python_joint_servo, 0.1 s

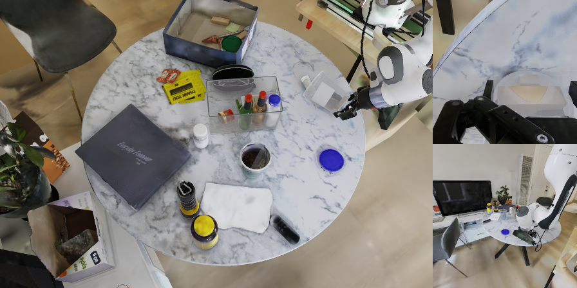R joints 50 33 -17 -135 -40 149 152, 390 157 29, 8 -49 -87, 99 17 0, 88. Camera 1200 360 1094, -30 -33 -89, -74 67 0
arm.servo_j([0.865, 0.573, -0.301, -2.355, -0.693, 2.600, 2.649])
arm.gripper.move(0.088)

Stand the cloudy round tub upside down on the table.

arm.servo_j([0.868, 0.563, -0.302, -2.361, -0.693, 2.597, 2.650])
